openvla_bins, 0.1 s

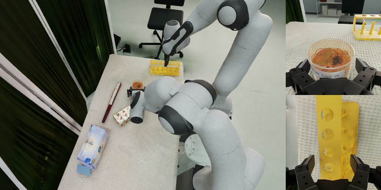R 174 -254 1233, 0 52 85, -7 85 -52, 64. L -35 -53 1157, 0 -59 81, 100 1 1, 85. Camera 1002, 0 -52 -85

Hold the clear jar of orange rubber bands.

128 128 128 128 128 128 192 128 127 129 128 128 128 255
